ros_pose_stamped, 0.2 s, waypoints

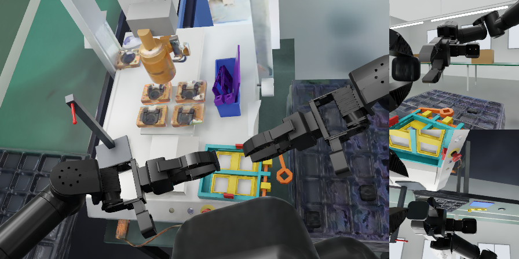R 363 -91 160, 4 94 -33, -1 33 94, 43. L 368 2 170, -1 -100 -8, 2 8 -100, 37. Camera -1 -9 967, 50 3 -86, -25 -95 -18
right_pose: {position: {x: 0.3634, y: -0.0911, z: 0.1597}, orientation: {x: 0.008, y: 0.815, z: 0.579, w: 0.021}}
right_gripper: {position: 0.0431}
left_pose: {position: {x: 0.3675, y: 0.0018, z: 0.1704}, orientation: {x: 0.009, y: 0.734, z: -0.679, w: 0.004}}
left_gripper: {position: 0.0367}

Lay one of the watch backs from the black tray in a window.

right_pose: {position: {x: 0.3650, y: -0.0760, z: 0.1733}, orientation: {x: 0.000, y: 0.732, z: 0.681, w: 0.005}}
right_gripper: {position: 0.0507}
left_pose: {position: {x: 0.3677, y: -0.0236, z: 0.1744}, orientation: {x: -0.001, y: 0.708, z: -0.706, w: 0.000}}
left_gripper: {position: 0.0000}
